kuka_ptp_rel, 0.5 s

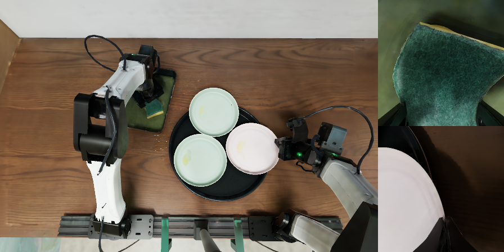R joints -21 79 28 -14 -28 -18, 277 -270 49, 51 30 -81, 17 -95 -25, 3. L joints -9 130 100 -58 -2 -48, 439 195 31, 4 5 -100, 64 -76 -1, 53. Camera 63 36 789, 34 1 -94, 1 -100 0

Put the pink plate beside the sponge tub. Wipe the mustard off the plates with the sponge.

R: PTP_REL {A1 7.29, A2 -8.53, A3 7.87, A4 -15.51, A5 -0.51, A6 9.23}
R: GRIP(0.0)
L: PTP_REL {A1 3.49, A2 -4.66, A3 11.50, A4 -16.95, A5 0.37, A6 -1.38}
L: GRIP(42.3)
